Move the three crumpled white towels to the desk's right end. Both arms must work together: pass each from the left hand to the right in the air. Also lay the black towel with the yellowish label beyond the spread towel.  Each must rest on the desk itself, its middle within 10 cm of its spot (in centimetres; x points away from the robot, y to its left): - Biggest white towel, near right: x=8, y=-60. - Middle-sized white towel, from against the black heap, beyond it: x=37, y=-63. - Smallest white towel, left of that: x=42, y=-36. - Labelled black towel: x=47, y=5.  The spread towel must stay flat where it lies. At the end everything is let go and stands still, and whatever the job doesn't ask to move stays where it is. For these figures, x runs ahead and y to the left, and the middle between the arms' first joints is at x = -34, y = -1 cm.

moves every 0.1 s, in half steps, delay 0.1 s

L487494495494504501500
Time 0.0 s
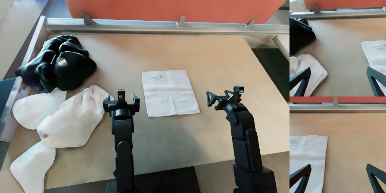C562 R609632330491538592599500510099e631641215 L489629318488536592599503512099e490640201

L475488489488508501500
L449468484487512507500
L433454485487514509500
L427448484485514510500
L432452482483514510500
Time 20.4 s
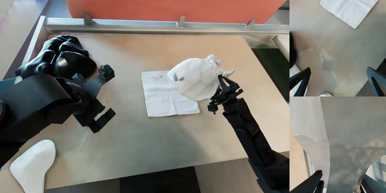C562 R588599327453477585517403483046e657629228 L477593288526589536570508429099e421542206

R579508491488512499490 L429526468500490502500
R579506491488512497490 L425526470502488504500
R581508491486514496490 L421526469500488504500
R579506491488514497490 L425526466500490504500
R578508490488514497490 L421526469501488506500
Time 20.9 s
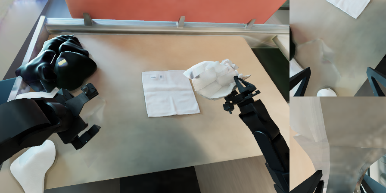C562 R606601327462488592513401492046e667623221 L467599280526589537568510428099e422541194

R579510493488514497490 L423526465500488504500
R579510493488514497490 L423526465500488504500
R579510493486514496490 L423526465499488506500
R578512490486514496490 L422526463499488506500
R578512490486516496490 L424526463500488504500
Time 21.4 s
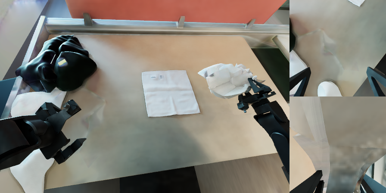C562 R625603328472499596509400502046e675617215 L456605273525589538567512427099e424539185

R577514492486516496490 L422526461500488504500
R577514492488512497490e533462473 L422528459501488506500
R581518495488512497490e533460473 L422526459501488506500e514478465
R585526495487514495490 L422526457499488506500e513478469
R585528495484516496490 L420524459497490508500
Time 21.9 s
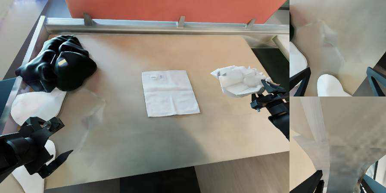C562 R641605327481508598507401510046e681609210 L446612264524589539567513427099e426537178

R583528495484514496490 L422518461501490506500
R583526495486514496490 L420522459501488506500
R585528495486516496490 L420522455499488506500
R583532495484516496490 L422520457501490506500
R583530495484516496490 L422520457501488506500
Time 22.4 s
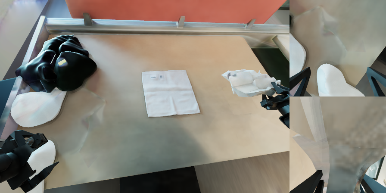C562 R659610327492520598506402520046e685604207 L435618257524589540566515426099e427535175

R583528495486514496490 L422520455499488506500
R581532493486516496490 L422518457501490506500
R581538491484516496490 L422516457503490506500
R576542488482516496490 L422514455503488506500
R576546488482518496490 L422516455501488508500e507490487
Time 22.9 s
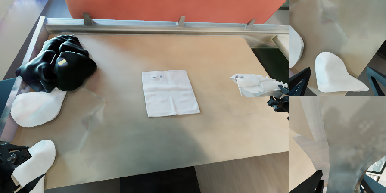C562 R676617327504530595505405530046e688600206 L424624249523589540566516426099e428535174

R566552487488514499490 L422516455501490508500e505490492
R560560484490510499490 L425520450499490508500
R553572480492508497490 L423520449499490506500
R541584474492508499490 L425522446499490506500
R525592471490506503490 L427520450499490508500
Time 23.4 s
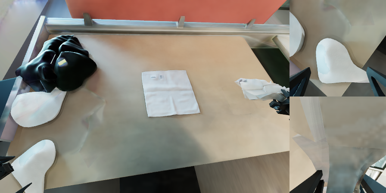C562 R689627327511533594504406533046e688599206 L413629242522588543566519427099e428534174

R513588469490506503490e489512487 L437518453497492508500
R513570473492506501490 L444512462497492506500
R508546479494502501490 L457508469497492506500
R508540481494504501490 L468502480499494506500
R506540481494504499490 L477500485499496506500
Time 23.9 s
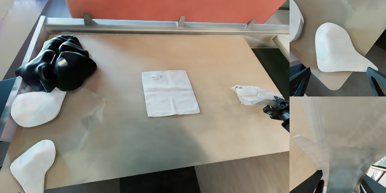C562 R691638324512536592506407536046e687602205 L407632237520588543567520428099e428535174

R504544480 L477500485497496506500
R504540482 L479498486498496504500
R506534485 L479498488500496504500
R504532484 L481498490500496504500
R504536484496504502490 L489498491
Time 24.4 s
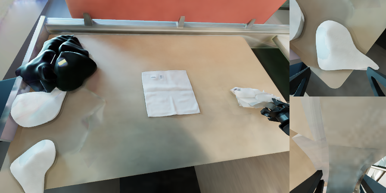C562 R692642323513537592505407537046e686603205 L405632236518588543567521429099e428535174

R502538484496504504490 L494500495
R502532484496504504490 L496500496
R502526486 L496500496
R499522488 L498500496
R499522488 L498500496
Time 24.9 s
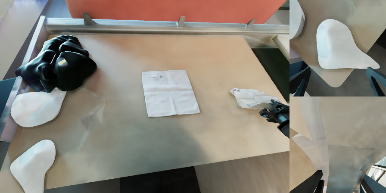C562 R692644323513537592505407537046e685604204 L404632236518588543567521429099e428535174

R499522488
R499522488
R499520490
R499516492
R499514492
R501512494
